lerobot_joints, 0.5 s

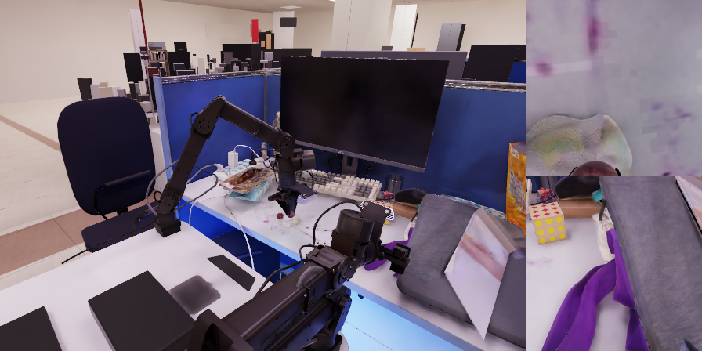R joints 1 5 4 -11 1 1, 244 -293 138, 96 3 -27, 3 -100 0, 88. L joints -34 116 88 -54 6 55, 310 40 47, -3 -20 -98, -100 6 2, 18. Camera -362 -522 554, 64 66 -39, 72 -70 0
{"right_j1.pos": 1.3, "right_j2.pos": 5.0, "right_j3.pos": 3.6, "right_j4.pos": -11.5, "right_j5.pos": 1.5, "right_j6.pos": 1.0, "right_grip.pos": 100, "left_j1.pos": -34.5, "left_j2.pos": 116.0, "left_j3.pos": 87.6, "left_j4.pos": -53.9, "left_j5.pos": 6.5, "left_j6.pos": 55.5, "left_grip.pos": 21}

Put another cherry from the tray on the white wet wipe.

{"right_j1.pos": 1.3, "right_j2.pos": 5.0, "right_j3.pos": 3.6, "right_j4.pos": -11.5, "right_j5.pos": 1.5, "right_j6.pos": 1.0, "right_grip.pos": 100, "left_j1.pos": -34.4, "left_j2.pos": 117.5, "left_j3.pos": 84.5, "left_j4.pos": -49.2, "left_j5.pos": 6.3, "left_j6.pos": 55.4, "left_grip.pos": 18}
